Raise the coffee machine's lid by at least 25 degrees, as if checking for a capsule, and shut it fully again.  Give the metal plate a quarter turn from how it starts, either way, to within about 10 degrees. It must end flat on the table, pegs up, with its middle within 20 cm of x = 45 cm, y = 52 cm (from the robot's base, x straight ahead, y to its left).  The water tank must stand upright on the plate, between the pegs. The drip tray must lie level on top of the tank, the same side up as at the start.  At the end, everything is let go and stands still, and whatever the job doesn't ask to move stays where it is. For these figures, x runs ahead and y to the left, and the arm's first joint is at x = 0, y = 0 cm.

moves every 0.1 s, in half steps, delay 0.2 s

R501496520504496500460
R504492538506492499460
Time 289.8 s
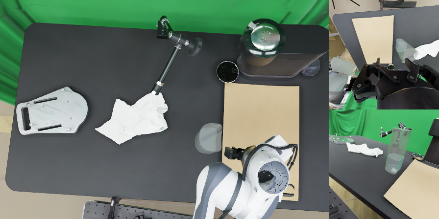C581 R561781263507598520401504514082e501681151

R505482580515484499460
R510476618521478498467
R515468656528472497476
R523468679531468495484
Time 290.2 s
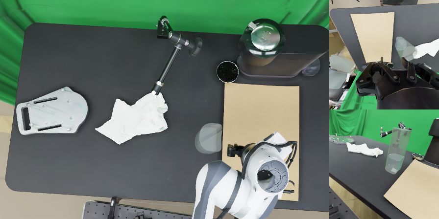C581 R561780267506597525401504510058e502681153

R527466692533464495493
R531466699535464494500
R533466700534464492500
R534464702535464489500
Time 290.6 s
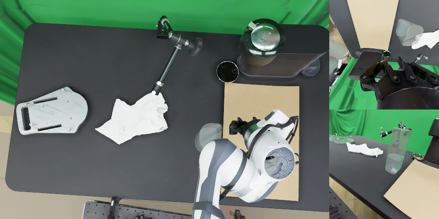C581 R561774290501591541400503495037e506680164

R535468704534464487500
R535470704534464487500
R532478703532464488500
R528484703531464491500
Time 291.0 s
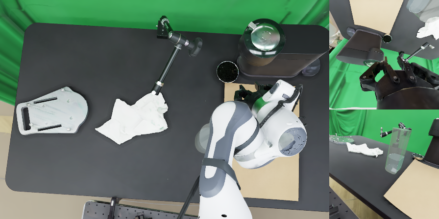C581 R563769316493582557402507479038e508682184

R525490702531464491500
R527496701532464493500
R527500688530466494500
R527504679529468495500
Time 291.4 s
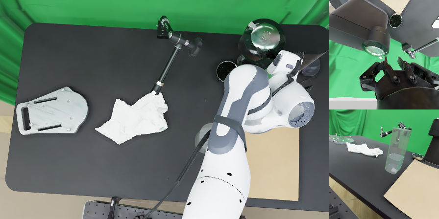C581 R564767342486572568407515465038e509690205

R524502647524474495500
R519498618521480496500
R514492580514486497500
R508486552511490499500
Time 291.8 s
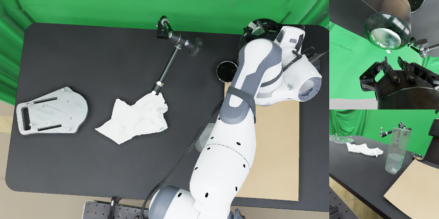C581 R567769363478564573413522455038e515702221

R505482531507492501500
R502480521507494501500
R501482515505496502500
R500484513505496502500
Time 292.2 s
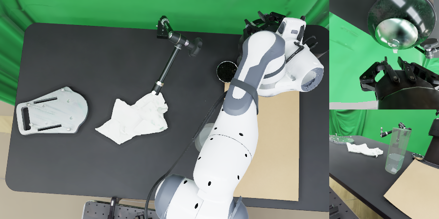C581 R568770370476562575415524453038e518708226

R501490511
R501496506
hold
hold
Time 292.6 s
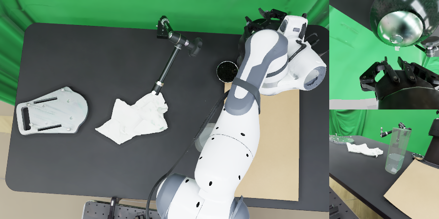C581 R568768371475561575415524452038e518709226

hold
hold
hold
hold
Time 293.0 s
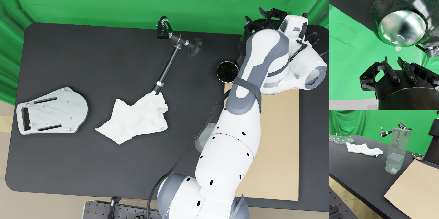C581 R568768372474560576416524452038e519710227

hold
R497508486497498499500
R494516474496496500500
R493520472494494501500
R495528471494496501500
R495530473495498498500
R496530475
R494524479
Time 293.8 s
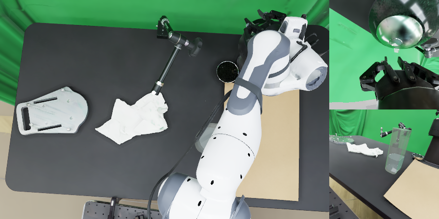C581 R568770370473561574417524450038e519710227

R494520483
R495520485
R496522487
R498524487
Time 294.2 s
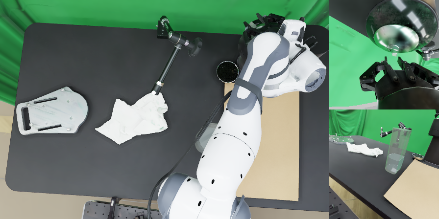C581 R568773369472562573417523449038e519710227

R499518489
R502514490
R503508492
R503506492
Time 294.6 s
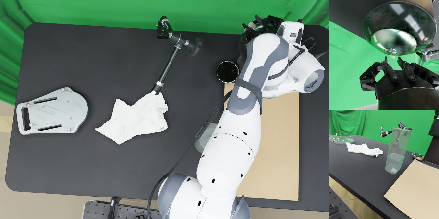C581 R567776368471562573418523448038e519710227

R503506492
R501506493
R501506493
R499502494
R499500494
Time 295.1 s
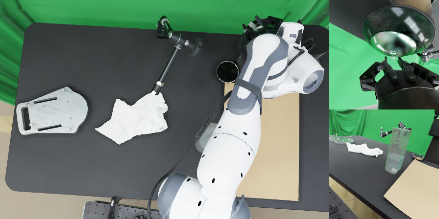C581 R567776368472562573417523449038e519710227

R498500492
R498500492
R499500494
hold
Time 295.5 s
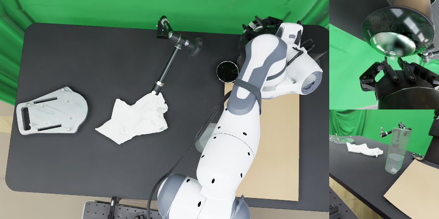C581 R567777368473562574417524450038e519709226

hold
hold
hold
hold
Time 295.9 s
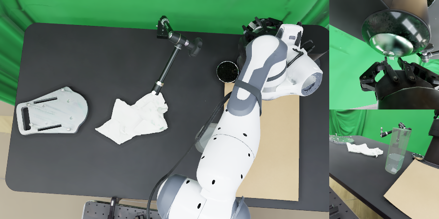C581 R567777367473562573417523450038e519709226

R501500502498498501462
R501500502498498501462
R501500502498498501465
R501500502498498501474
R498502501498498501480
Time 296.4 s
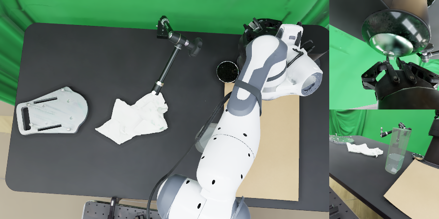C581 R567776367473562574417524450023e519709226

R498502501498498501480
R500490500498498505480
R504480500498498510490
R507470501498498514490
R510460502500500518490
R514452506501502520490
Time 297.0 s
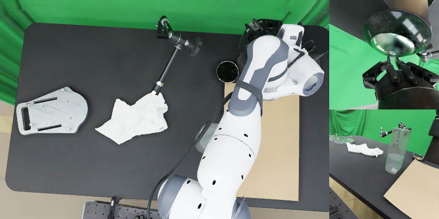C581 R568776367472562573417523449019e519709226

R518444509501502520490
R521436514504504521490
R523430515504504521490
R526428516504506521490
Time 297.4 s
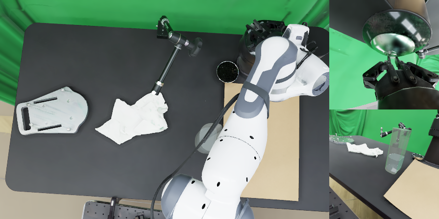C581 R568774365466561571417516447018e521709225

R528428515504506521490
R530428516505506520490
R530428516506506521490
R533426517506506521490
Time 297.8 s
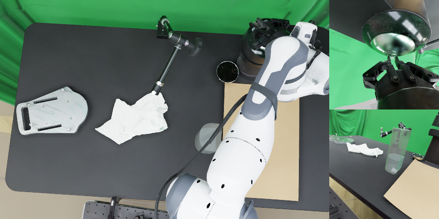C581 R569770365462559571416509447018e524710225

R535426516506506521490
R538426517506506521490
R538426519507506523490
R540426518507506523490
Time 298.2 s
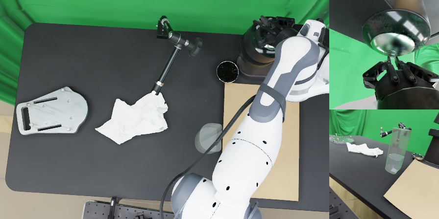C581 R571765365457557570415503447018e527712225

R542426517509508522490
R542426517509508522490
R545428518509508522490
R547428517507508523490
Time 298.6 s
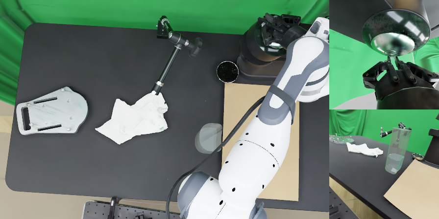C581 R573761365453554570416497446018e530714226

R549426518507508523490
R549428518507508523490
R551428517507508523490
R553430516509508522490
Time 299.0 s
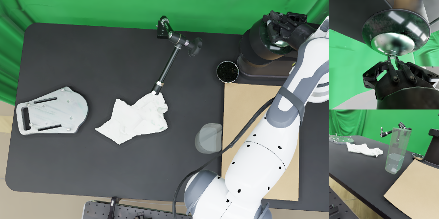C581 R576756365449550570416490446018e534718226

R554430513509510522490
R547440512509510518490
R540448513509510513490
R535456512507508510490e526538503
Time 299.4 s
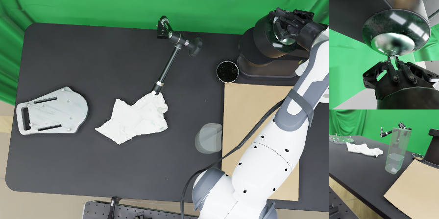C581 R580751365445546570417483447018e539724227

R532458511506508508490
R531460509508508507490
R530460507508508507490
R527462504507508505490
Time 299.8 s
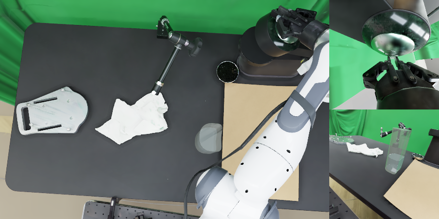C581 R581750366445545570417481447018e542728227

R521470503505506502490
R512480501
R504490503
R497496504
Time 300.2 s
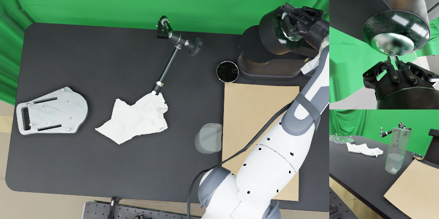C581 R584747367445541573417479449017e543730227

R496498504
R496498504
R496498504
R496498504
R496498504
R496498504
R496498502
